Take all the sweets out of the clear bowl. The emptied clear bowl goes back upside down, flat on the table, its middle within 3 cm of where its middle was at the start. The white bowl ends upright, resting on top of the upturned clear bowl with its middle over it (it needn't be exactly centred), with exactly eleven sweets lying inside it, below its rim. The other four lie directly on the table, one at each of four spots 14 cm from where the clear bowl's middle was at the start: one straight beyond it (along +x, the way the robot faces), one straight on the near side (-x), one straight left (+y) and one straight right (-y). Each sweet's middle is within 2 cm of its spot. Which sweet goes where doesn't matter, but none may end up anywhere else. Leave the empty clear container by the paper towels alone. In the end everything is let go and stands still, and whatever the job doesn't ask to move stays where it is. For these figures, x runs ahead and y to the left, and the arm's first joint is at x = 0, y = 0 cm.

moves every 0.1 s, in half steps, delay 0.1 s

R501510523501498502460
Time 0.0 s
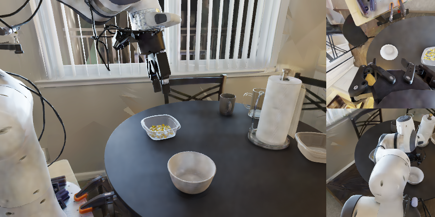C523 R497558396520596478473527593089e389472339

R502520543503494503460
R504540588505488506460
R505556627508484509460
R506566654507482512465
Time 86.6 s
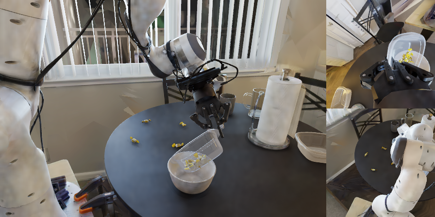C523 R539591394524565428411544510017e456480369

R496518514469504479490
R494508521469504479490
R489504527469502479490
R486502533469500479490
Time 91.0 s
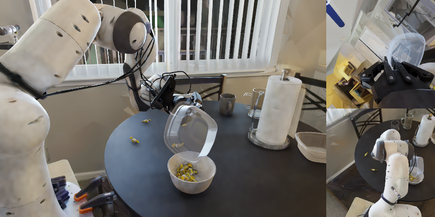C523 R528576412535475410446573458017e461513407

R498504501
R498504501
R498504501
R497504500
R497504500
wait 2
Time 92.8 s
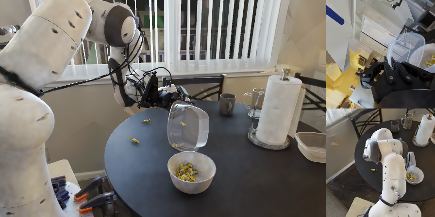C523 R522579432559484421469586460017e452508410

R478490592531442474490
R478492592529440476490
R476492593530440477490
R474492597530440477490
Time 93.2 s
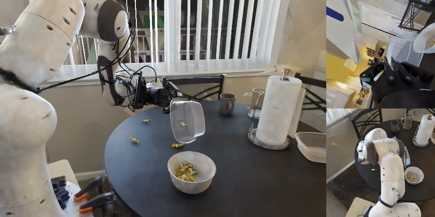C523 R518579447577487437490594468017e446505410

R473492598530442477490
R465500610531442474490
R458510621529442473490
R446534632522452474490
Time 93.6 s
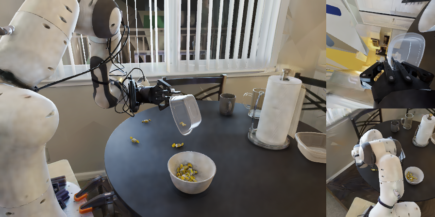C523 R514580462590484459509598482017e441504412

R437558636516462476490
R447584615509478479490
R461600593506490482490
R481592558504498486490
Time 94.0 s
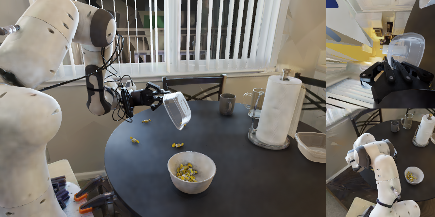C523 R505587480595479476519598492017e436512418

R497582534505502488490
R505556519504504489490
R507536512505504491490
R503516510504502492490
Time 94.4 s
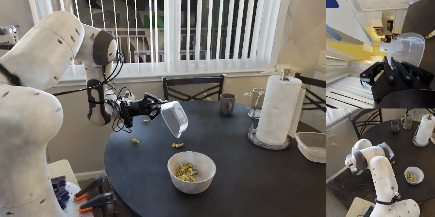C523 R503599484594477477522597492017e435525424

R501504510505500493490
R498498510504500492490
R498494510504500492490
R496496508502500493490
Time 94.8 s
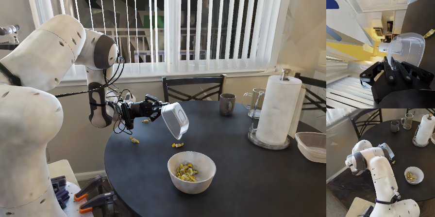C523 R503601484594477476522597492017e435527424

R498498507502500493490
R498500504
hold
hold
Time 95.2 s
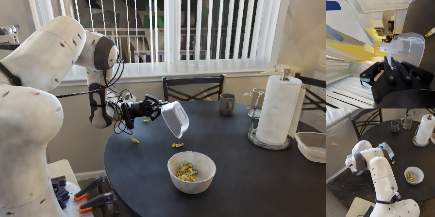C523 R503600485594474476525597493017e435529425

hold
hold
hold
hold
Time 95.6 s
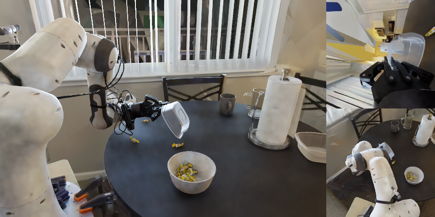C523 R503601485593473475526596493017e435530425

hold
hold
hold
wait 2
R486498502502500509540
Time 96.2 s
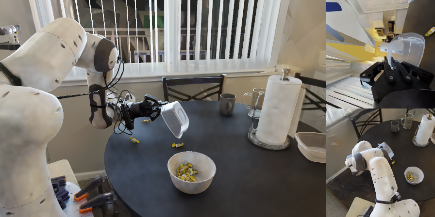C523 R503601486593474475525596493017e435530425

R471496506504500517540
R467496507506500523540
R469496503506500529540
R479498500506500532540
